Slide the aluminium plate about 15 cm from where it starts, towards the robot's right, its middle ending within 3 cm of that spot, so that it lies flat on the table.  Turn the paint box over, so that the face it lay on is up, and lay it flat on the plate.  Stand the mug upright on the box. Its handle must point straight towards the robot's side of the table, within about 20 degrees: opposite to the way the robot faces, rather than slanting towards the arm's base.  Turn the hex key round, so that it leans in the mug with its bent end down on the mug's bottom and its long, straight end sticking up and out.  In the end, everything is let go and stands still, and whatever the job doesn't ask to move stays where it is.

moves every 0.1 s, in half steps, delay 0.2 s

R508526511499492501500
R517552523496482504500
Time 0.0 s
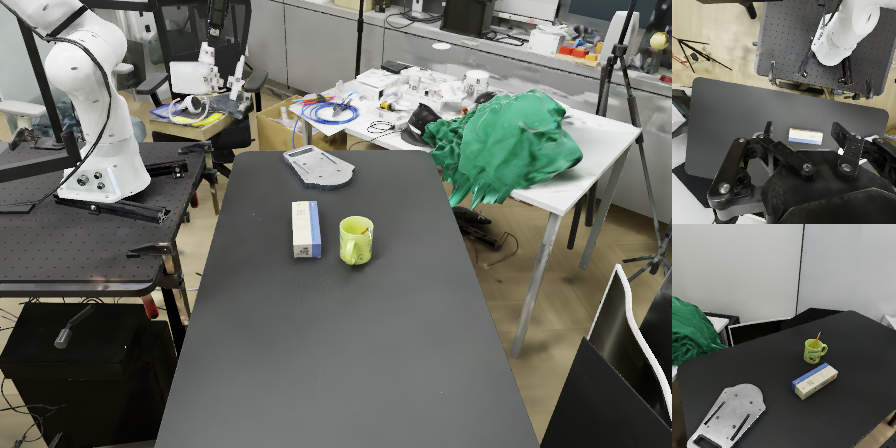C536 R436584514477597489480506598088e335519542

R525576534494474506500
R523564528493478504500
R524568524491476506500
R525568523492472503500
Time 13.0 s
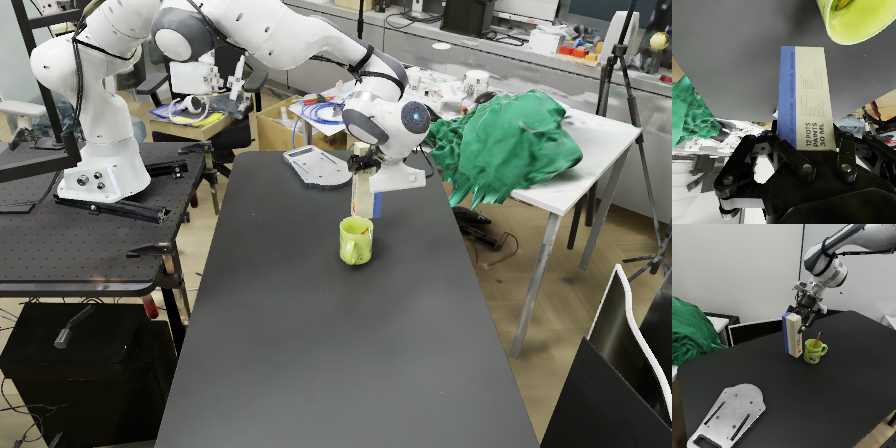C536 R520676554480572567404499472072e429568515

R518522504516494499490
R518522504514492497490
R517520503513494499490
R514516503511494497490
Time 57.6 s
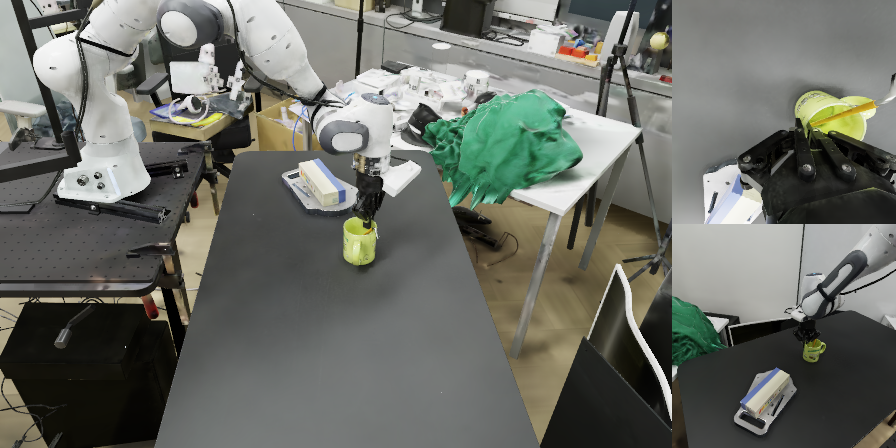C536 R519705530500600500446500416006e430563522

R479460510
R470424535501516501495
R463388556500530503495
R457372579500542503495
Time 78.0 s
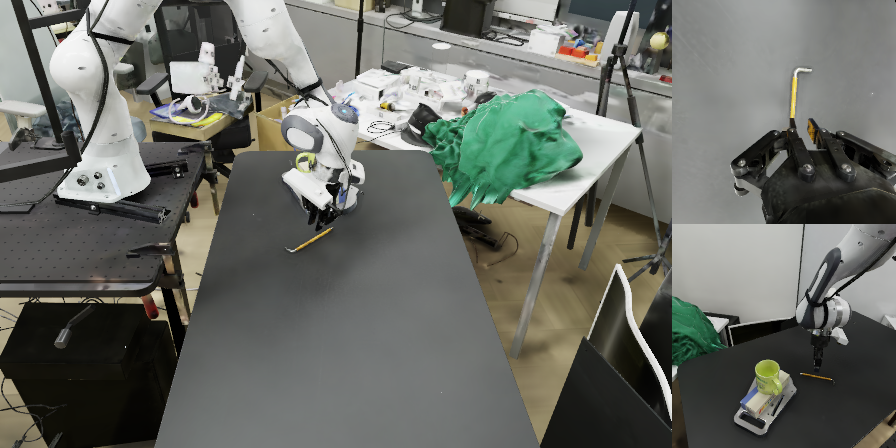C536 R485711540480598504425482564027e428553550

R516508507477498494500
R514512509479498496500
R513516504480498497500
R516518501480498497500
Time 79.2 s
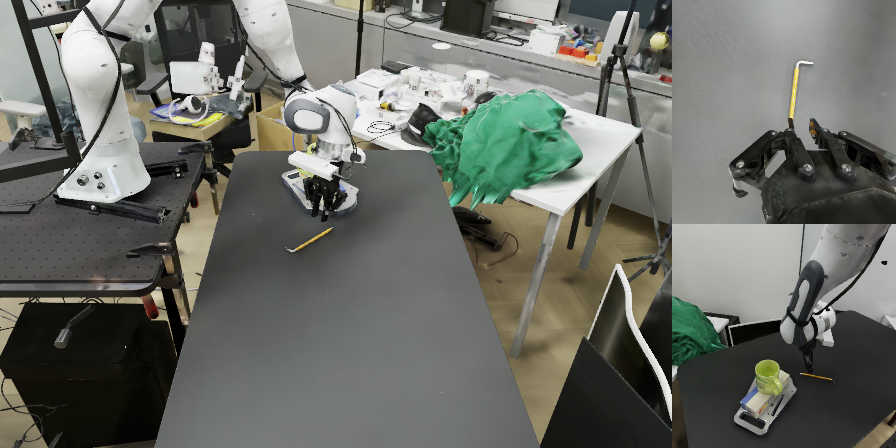C536 R487709545483597481420498561029e425554567

R518520496
R516520499
R510516499
R506510500
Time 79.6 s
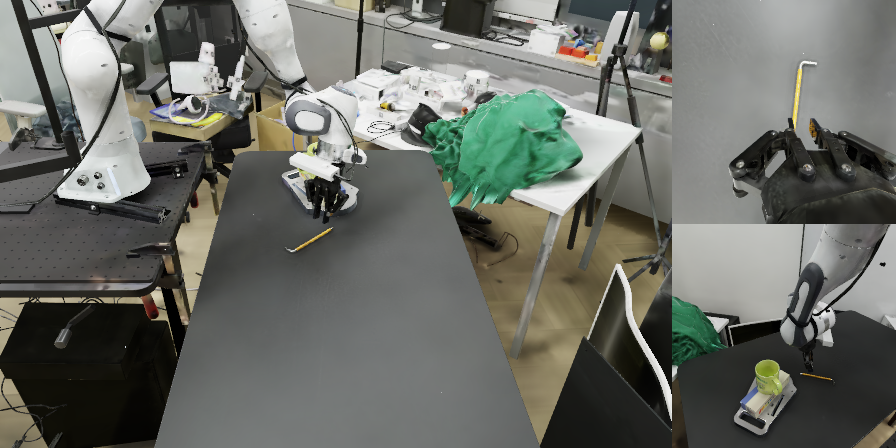C536 R489711544484596479421500561029e426556567

hold
R500496503
R499494504
R497494503
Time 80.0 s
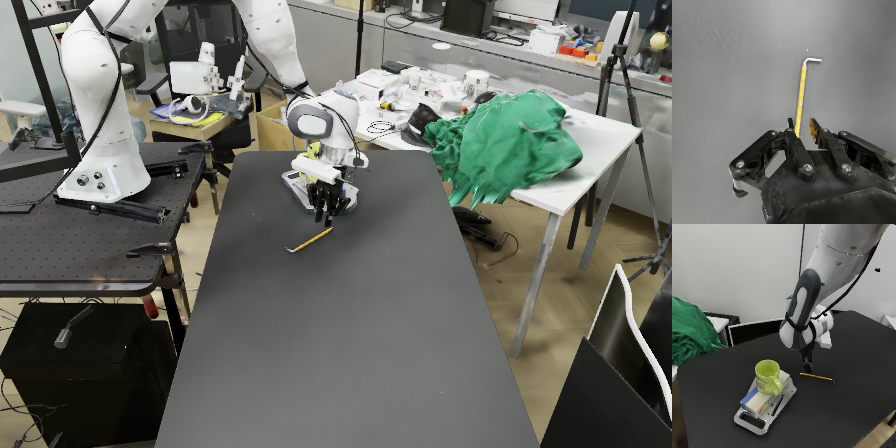C536 R489712544484596478421501561029e427557568

R496494501
R496494501
R496494501
R496494501
R496494501
R496496501
R494496503
R493498501
R493498501
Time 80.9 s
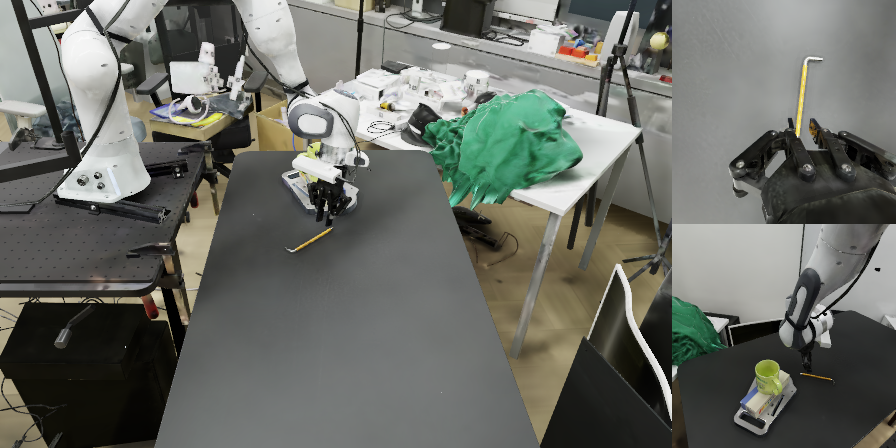C536 R490712544485596478421501561029e427557568

R494498500
R496498499
hold
hold
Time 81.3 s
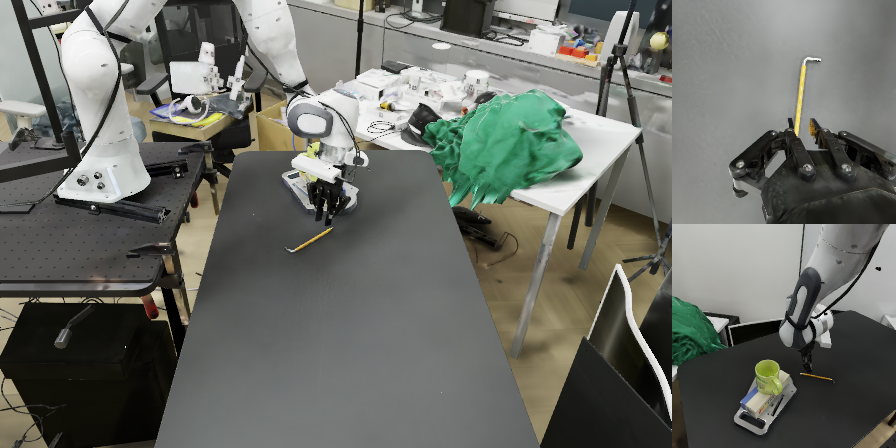C536 R489712544484596478421501561029e427557568

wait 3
R508512509501506501500
R515524516501510501500
R524534524501516501500
R532544527500518500500
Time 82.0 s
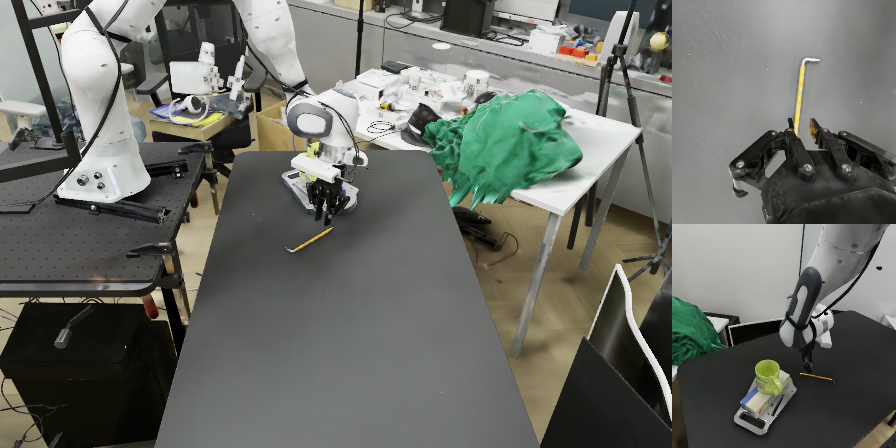C536 R489712545484596479422500563029e427557568

R531542520500514500500
R524538513501510501500
R513546504501508501500
R507556499501506501500
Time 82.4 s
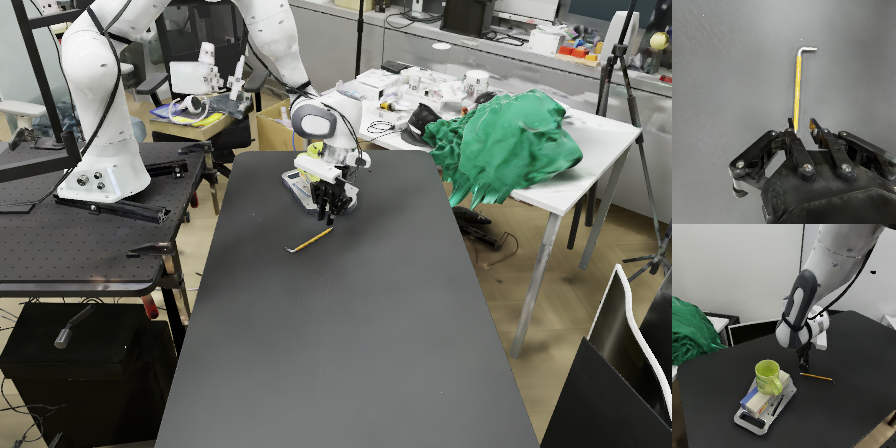C536 R491714547483596480425501566029e428560568

R507556499
R508552500
R514542503
R518532504
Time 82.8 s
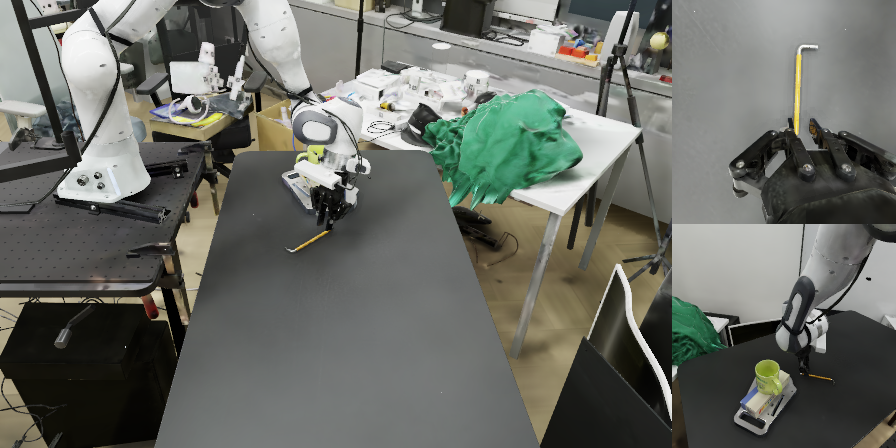C536 R490719546481596480426500567029e430563568

R520526506501504496471
R520522506501504496471
R517522506501504496474
R517522506503504497484
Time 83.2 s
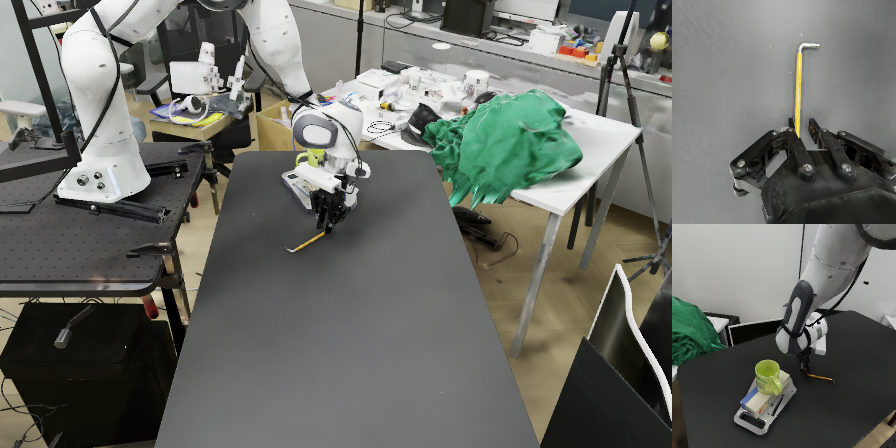C536 R490720546481596479426500567017e430564568

R514520503503502497493
R510522501501500499495
R504524501
R501524501
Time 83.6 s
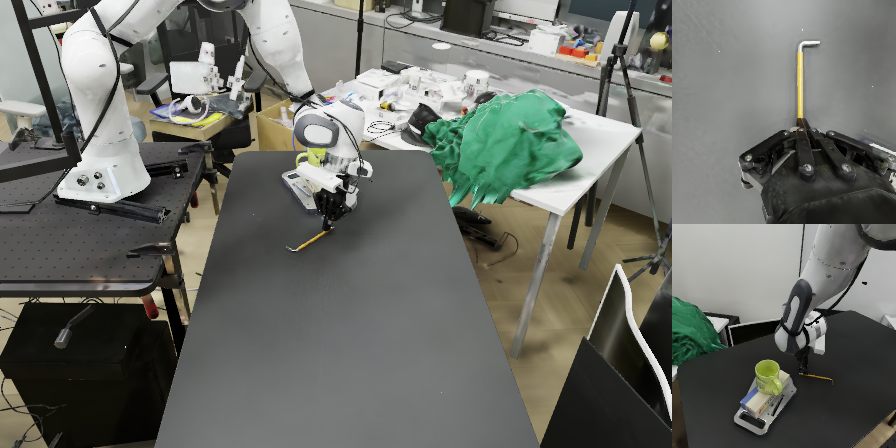C536 R492720547482596481427500568000e431564568

R501524501
R501524501
R501524501
R501524501
R501524501
R500524500
R493502499501496499500
R486480497503494497500
R484436513510484493500
R483392528517472486500
R479358547526464483500
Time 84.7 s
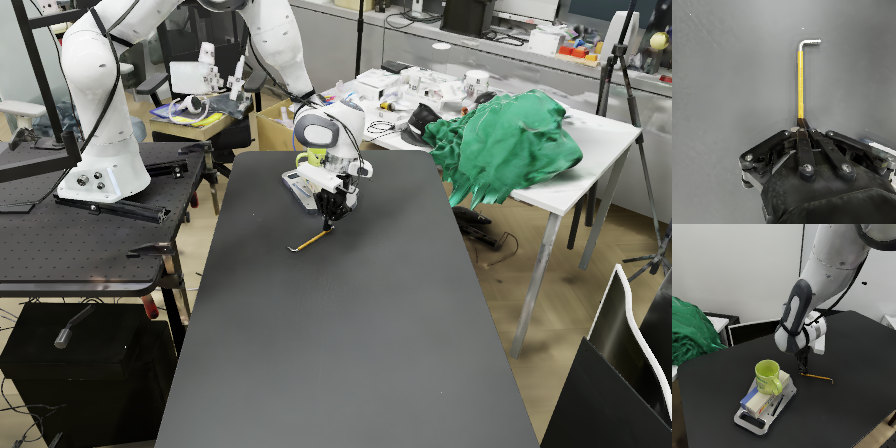C536 R492719547484597481426501568000e429562567

R473336558531458483500
R467370541524468490500
R463376537525468492500
R464382538527464490500
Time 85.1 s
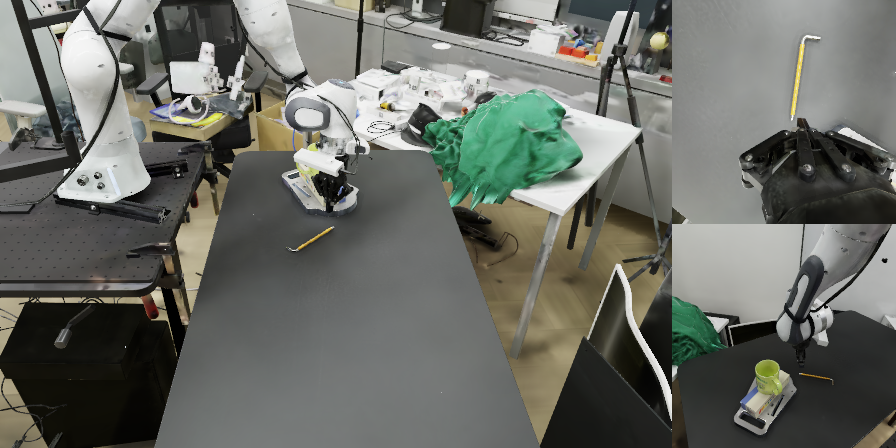C536 R494703554494599490416500555000e423550563

R466380548531458489500
R469372551533456487500
R469370554534454486500
R464372555533454487500
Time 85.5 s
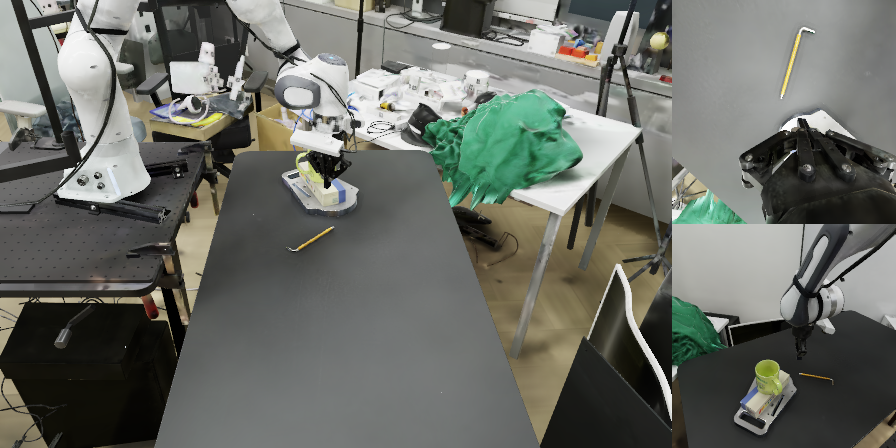C536 R493688562499600504408498540000e414538555

R460382559534454492500
R457392562534452494500
R460406565534452497500
R462418569534452497500
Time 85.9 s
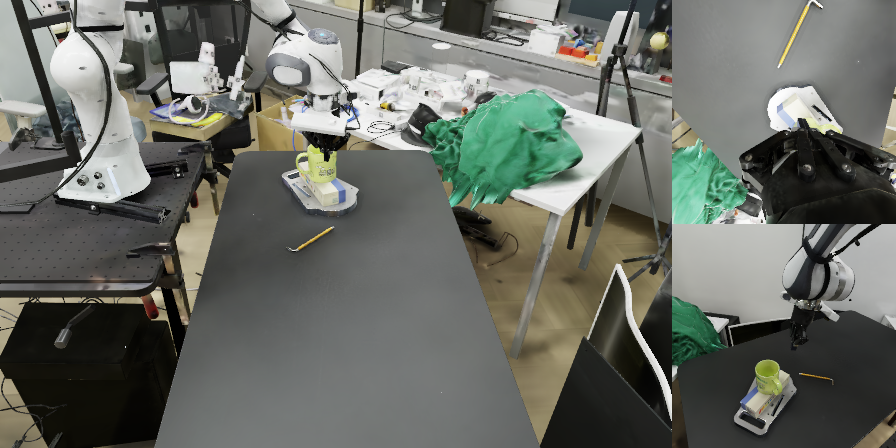C536 R492672571503597522402498520000e405529549

R464430572534452500500
R470438578535452502500
R476444581537452503500
R480450582538454504500
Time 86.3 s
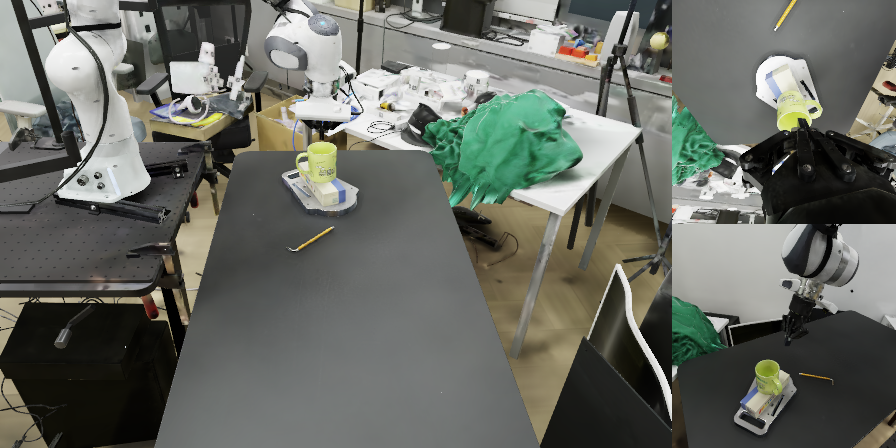C536 R487661584495592540400496495000e400526547

R483456582537454506500
R485462585537454506500
R493476561527466504500
R494480557527468504500
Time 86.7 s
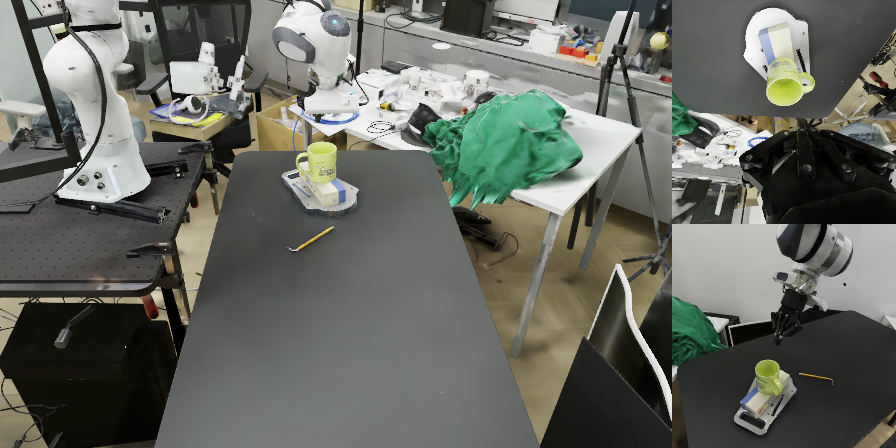C536 R484655596483584552403496475000e402527546

R493480552527470504500
R491478551527470504500
R494482537520478503500
R496484533518480501500
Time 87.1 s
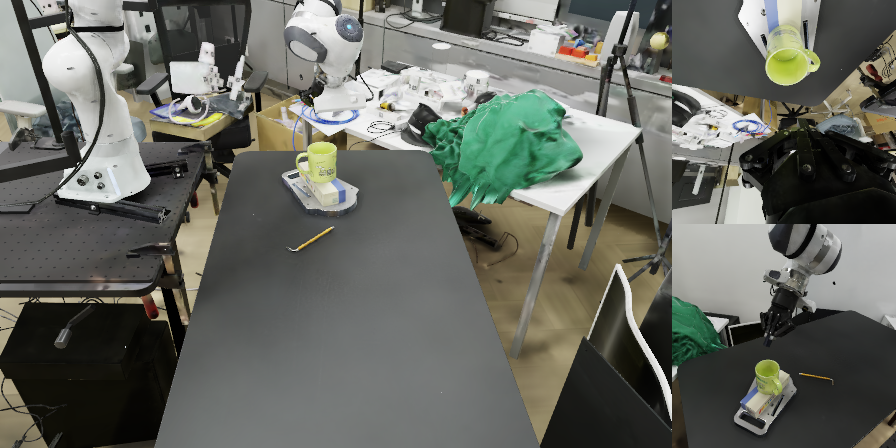C536 R483653603475578557407497464000e406530546

R493484530517482503500
R491482528517482503500
R494482525516482501500
R494484523514484500500
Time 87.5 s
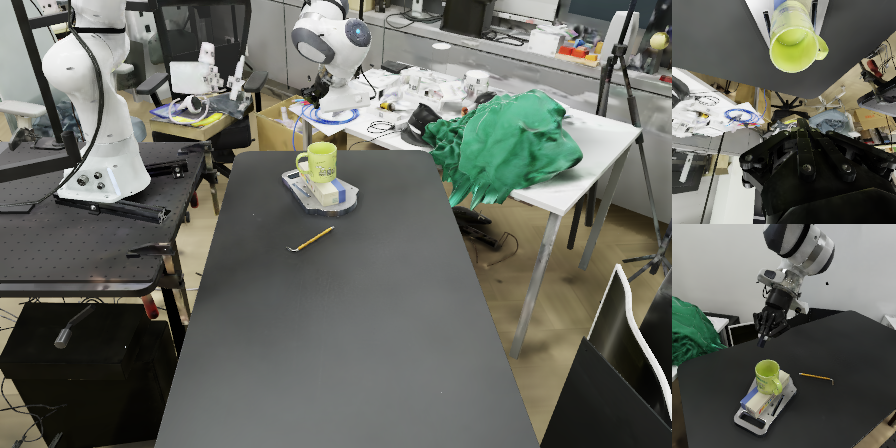C536 R483652607470574560410498457000e409532546

R493484521513484501500
R493484521513484501500
R493484518513486501500
R493488513510488501500
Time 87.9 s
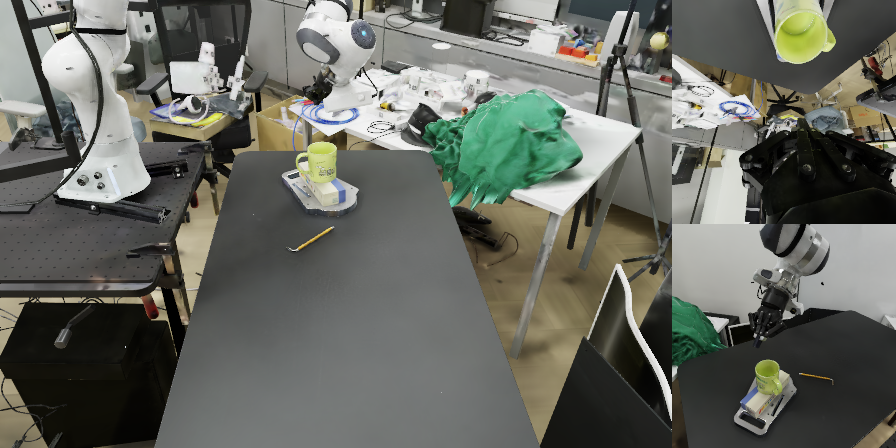C536 R483651611466571562412499452000e411534545

R491490506508492500500
R493490501507492501500
R492490500506494500500
R493490501506494500500
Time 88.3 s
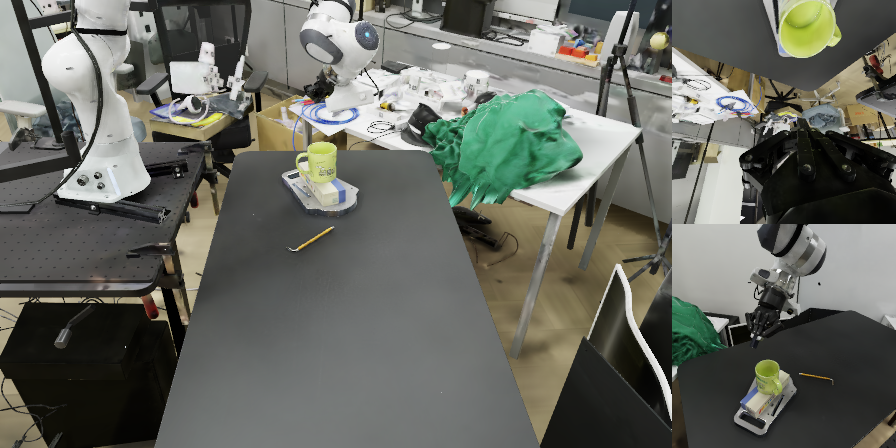C536 R483650612464570562413500450000e412535545

R493490501506494500500
R493490501506494500500
R496494501
hold
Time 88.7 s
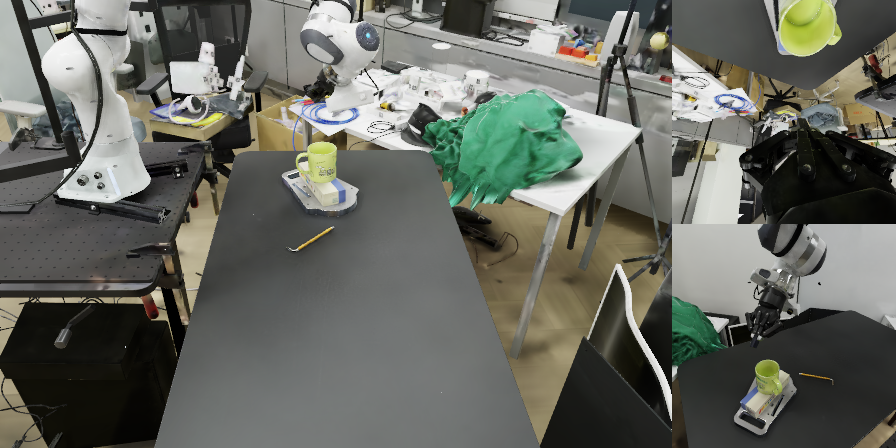C536 R482649612463568563414501449000e412535545

hold
hold
hold
R503522477487512501500
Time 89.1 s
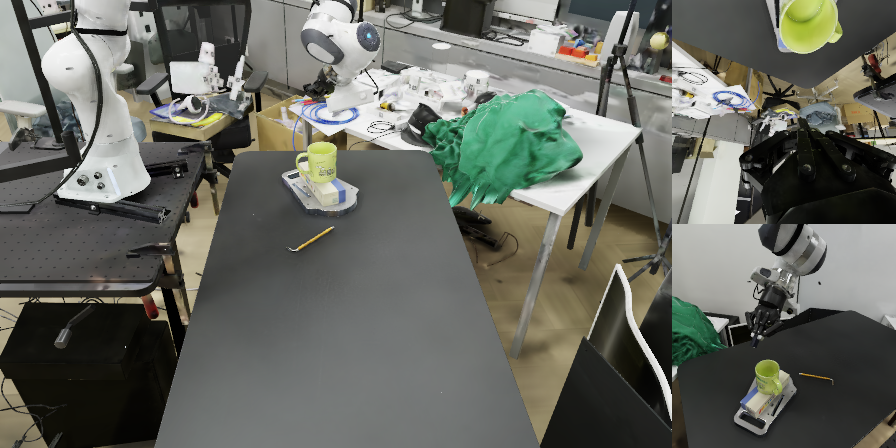C536 R482649612462568563415501448000e412535545

R506542458477524503500
R509562438466534503514
R505574425459538504505
R500578421453540504506
R498576418450540504500
R498572418449540503505
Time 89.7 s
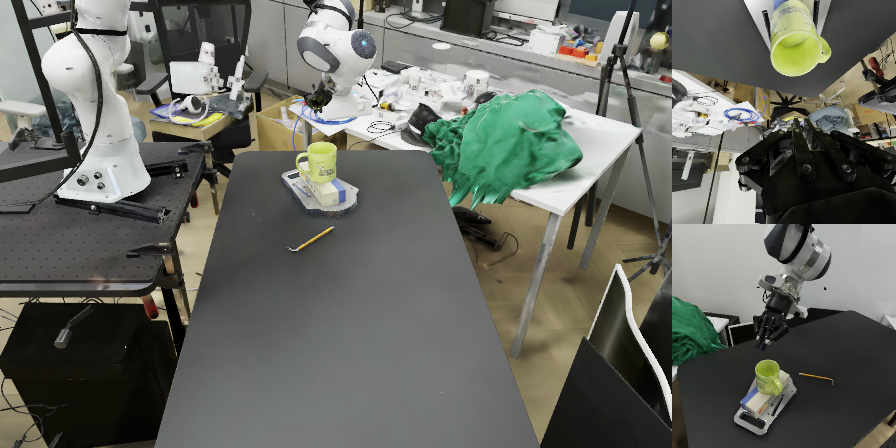C536 R485660602472576559406492466007e412535545

R498568418449540503500
R496564417450540501505
R496562417452540503500
R498562415452538503505
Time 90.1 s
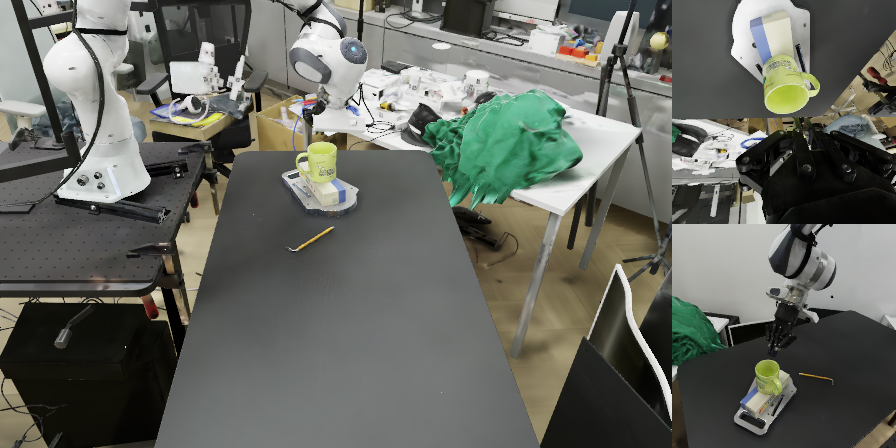C536 R486670593478585549403484484011e413535546

R500564415452538503500
R503566418452540500500
R506570421452540500500
R505570422453540501505
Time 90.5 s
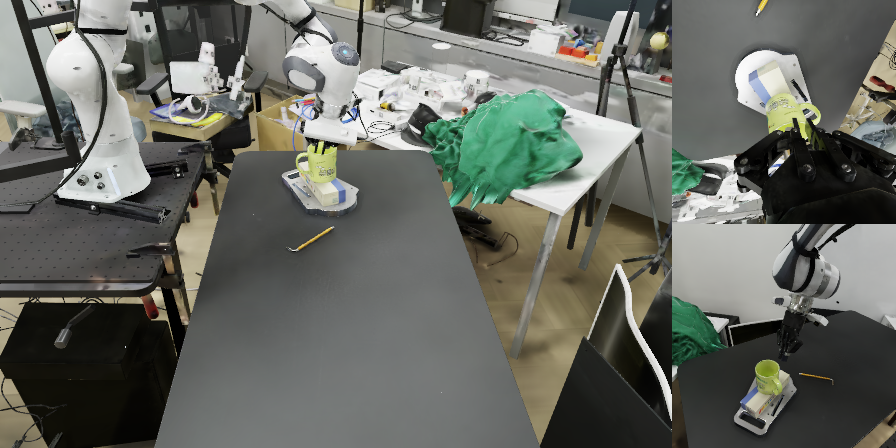C536 R487680581483592534402480506016e414536549

R507570422453540501505
R510570422455540500507
R513568422455538500500
R516568425456538498505
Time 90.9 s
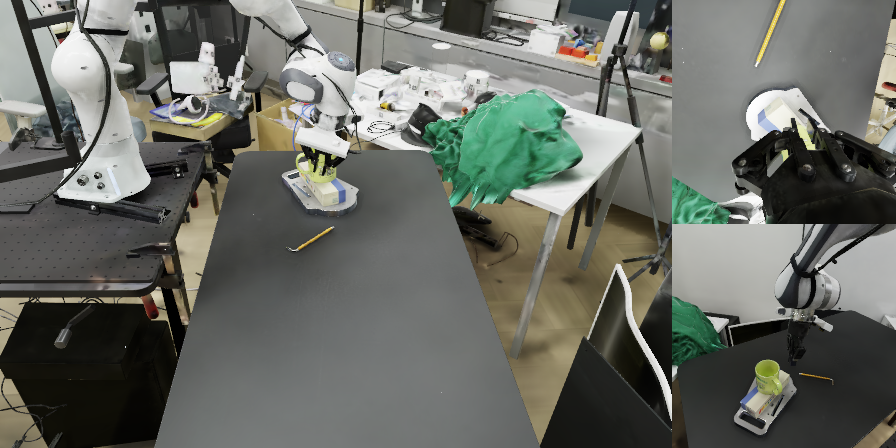C536 R486692569485598516407481531022e417540553

R522566425455538497500
R521546448465528496500
R523544452467526496500
R524538456470524496500
